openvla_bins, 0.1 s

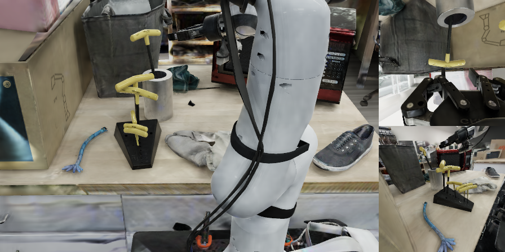R -39 -281 1192, -84 3 54, -49 38 -79, 53. Camera 687, 0 -85 -53

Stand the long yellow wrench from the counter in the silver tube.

done
